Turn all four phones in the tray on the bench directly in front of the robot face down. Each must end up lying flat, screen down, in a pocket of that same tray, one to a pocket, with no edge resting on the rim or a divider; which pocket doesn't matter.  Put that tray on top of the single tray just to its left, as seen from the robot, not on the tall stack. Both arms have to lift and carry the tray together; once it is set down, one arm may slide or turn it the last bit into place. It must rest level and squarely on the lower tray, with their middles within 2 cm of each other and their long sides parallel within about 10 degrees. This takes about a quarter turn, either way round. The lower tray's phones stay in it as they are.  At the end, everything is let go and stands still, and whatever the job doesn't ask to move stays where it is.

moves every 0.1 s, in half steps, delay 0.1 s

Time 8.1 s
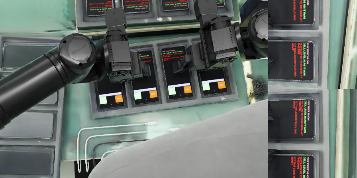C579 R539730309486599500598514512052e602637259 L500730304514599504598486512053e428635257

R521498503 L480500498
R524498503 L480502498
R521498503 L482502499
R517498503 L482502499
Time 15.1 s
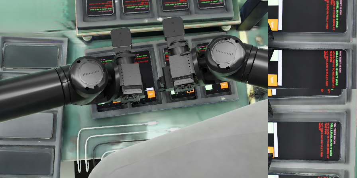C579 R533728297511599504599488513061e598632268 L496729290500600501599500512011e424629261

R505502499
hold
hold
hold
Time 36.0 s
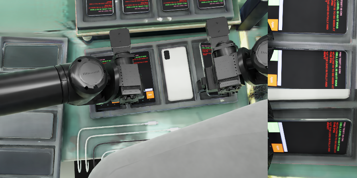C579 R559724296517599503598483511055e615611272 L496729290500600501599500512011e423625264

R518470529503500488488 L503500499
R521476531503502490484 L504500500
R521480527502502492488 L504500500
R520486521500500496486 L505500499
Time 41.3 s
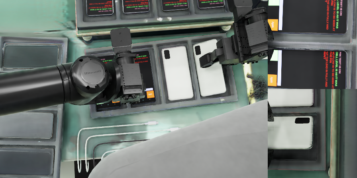C579 R557726312485599501598515510049e617607272 L496729290499600501599501512011e424625264

R505514499
R510504499
R514494499
R517486498
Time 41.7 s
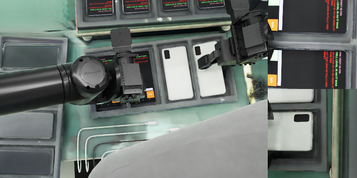C579 R558728312486599501599514510054e616608273 L496729290499600501599501512011e424625264

R512472495
R507464492
R481476473500498496475e513506487 L503498499501500498514
R461494456502498489475e499524490 L503498499501500498508
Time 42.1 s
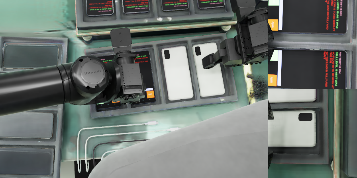C579 R559723310489599502599511510049e618607271 L496729290499600501599500512012e424625264

R450504447499500490481 L505496499501500498505
R448506446499500490493 L508486498501502498511
R447504448500498488500 L508476495498502499511
R451504445499498490500 L506474494498502499508
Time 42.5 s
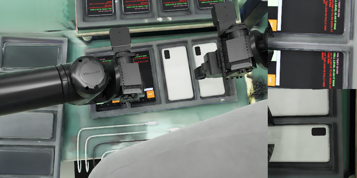C579 R550724302497600503599503510030e616611271 L496727291499600502599500513022e424625264

R473514468 L521484501498502503537
R495526485 L536492502498502508535
R505522499 L549494508499504509526
R505512499 L546496509499504509510e561496531
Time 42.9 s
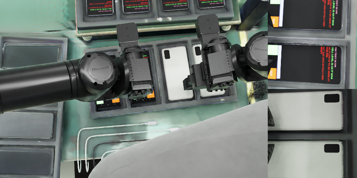C579 R545727297500600502599500511030e613615272 L499725292495600501599505513056e428625267

R503504499 L531496502497504505500e539490525
R503504499 L524496503499504506500
R503506499 L522500502498502508500
R503506499 L531498499497504505500
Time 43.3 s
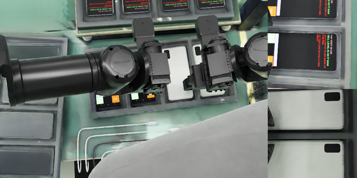C579 R545728297500600502599500510030e613615272 L505725295489599501599511513062e437624271

R503504499 L520498498
R502502501500500500469 L509504493
R503502499500500500469 L503510490e508488510
R503502499500500500479 L503512490e510488511
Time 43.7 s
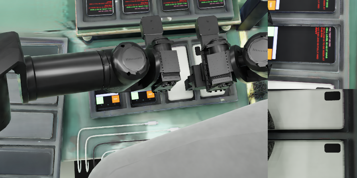C579 R545728297500600502599500510016e612616272 L507725295488599500599512512062e441625272

R501502498500500500490 L503508495
R501502498500500500489 L504510493
R501502498500500500489 L505510491
R501504498 L503510490
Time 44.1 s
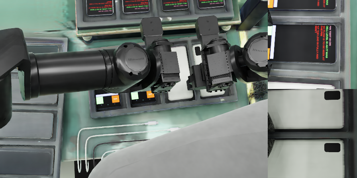C579 R545728297500600502599500510011e612616272 L507727296488599501598512512062e442623273

L504508489
L505504487
L507502488
L507500488
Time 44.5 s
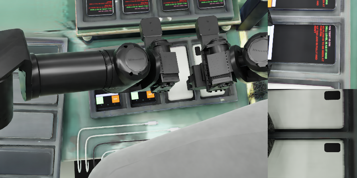C579 R545728297500600502599500510011e612616272 L507728296487599501598512512062e443624273

L507500488
L505500487
L504500489
L503500495
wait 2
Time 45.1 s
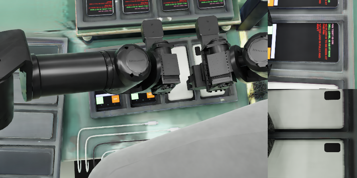C579 R545728297500600502599500510011e612616272 L508728295488599500599512511062e443624273

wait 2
L502500497
L503500495
L501504494
L499508497
L498508499
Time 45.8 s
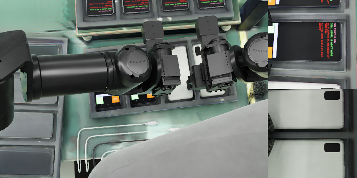C579 R545728297500600502599500510011e612616272 L508729294488599500599512511062e443624273

L499508502
L497506501
L493504500
L493504500
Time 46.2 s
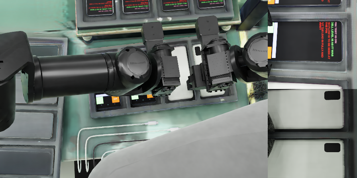C579 R545728297500600502599500510011e612616272 L508730294488599500599512511062e443625273

L493504500
L496506500
L496508500
R504502500 L489506498
R507502500 L485506498
R509502501 L480504498e489492503
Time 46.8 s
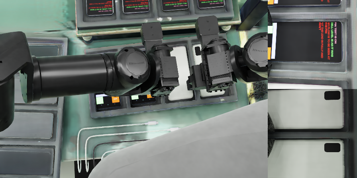C579 R545728297500600502599500510011e612616272 L507730294489599500599511510063e443625273

R512502500 L479502497e488490505
R510502499 L479498499
R509502501 L481498500
R509502501 L482498499
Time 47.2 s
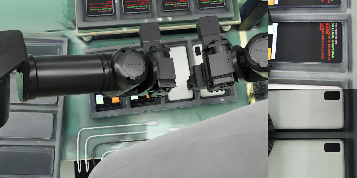C579 R545728297499600502599501510011e613615271 L507730293490600501599510510064e441623273

R509502501 L482496499
R509502501 L481494500
R509502501 L481494500
R509502501 L481494500
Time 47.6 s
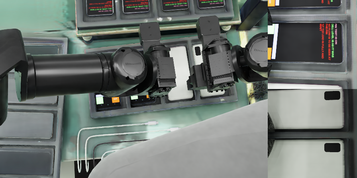C579 R545728297499600502599501510011e613615271 L507728293490600501599510510064e441623273

R509502501 L481492500
R509502501 L479492499
R509502501 L479492499
R509502501 L478492501
